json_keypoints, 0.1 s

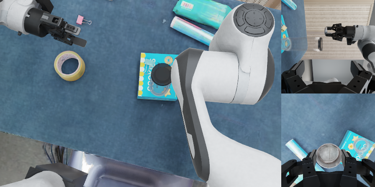R 530 -113 278, 3 -2 -100, -68 74 -4, 45. L 479 267 279, 1 -100 0, 0 0 100, 85. Camera 243 -6 1086, 18 7 -98, 36 -93 0
{"right": {"points": [526.9, -110.3, 398.2, 552.3, -136.9, 279.4, 508.4, -89.1, 277.1]}, "left": {"points": [477.8, 387.0, 279.2, 479.5, 267.1, 331.7, 479.4, 266.9, 226.9]}}

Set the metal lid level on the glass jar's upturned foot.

{"right": {"points": [501.5, -62.3, 431.3, 510.0, -71.7, 311.3, 493.0, -53.0, 311.3]}, "left": {"points": [477.8, 387.2, 279.2, 479.5, 267.2, 331.7, 479.5, 267.1, 226.9]}}
